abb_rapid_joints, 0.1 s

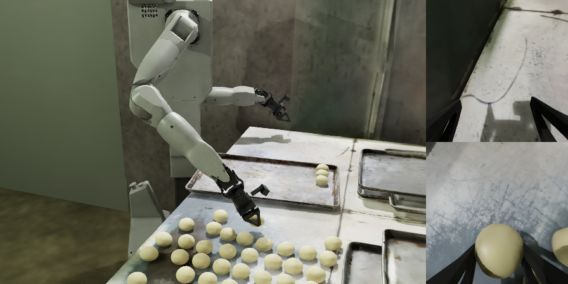R joints 38 -50 -21 69 -29 -13 39, 276 -741 47, 53 10 -84, 18 -98 -1, 53. L joints -6 10 0 -97 0 40 1, 592 290 132, 77 6 -63, -4 -99 -14, 89. Torso joints -100. Base. Camera 70 -2170 881, 3 94 -34, 100 -3 0
T_ROB_R: MoveAbsJ [38.5,-49.8,-20.7,68.6,-28.5,-12.5,38.8], vmax, fine, tool0;
T_ROB_R: g_MoveTo 52.6;
T_ROB_L: MoveAbsJ [-6.2,9.6,-0.4,-96.6,0.5,40.0,0.9], vmax, fine, tool0;
T_ROB_L: g_MoveTo 89.5;
Set_torso [-100.0];
Set_base [0.0,0.0,0.0];

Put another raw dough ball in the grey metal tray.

T_ROB_R: MoveAbsJ [41.2,-50.7,-22.5,73.9,-28.9,-16.8,38.0], vmax, fine, tool0;
T_ROB_R: g_MoveTo 50.6;
T_ROB_L: g_MoveTo 89.4;
